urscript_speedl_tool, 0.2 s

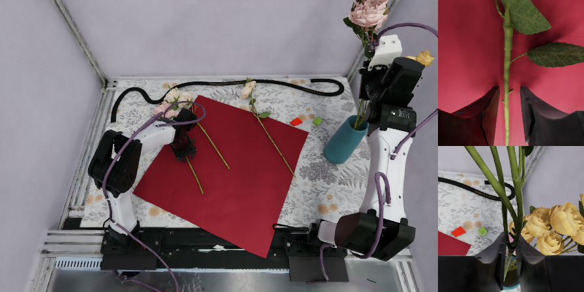R 408 567 536, 17 30 94, 96 -26 -9, 8. L -152 933 486, -4 96 26, 89 -8 44, 26. Camera 950, -2 87 50, 100 3 0

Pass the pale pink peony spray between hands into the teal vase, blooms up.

speedl(in_tool([-0.103, -0.017, 0.010, 0.00, -0.02, -0.01]), a=5) # right
rq_move(255) # right
speedl(in_tool([0.000, 0.002, 0.000, -0.02, -0.02, -0.02]), a=5) # left
rq_move(234) # left
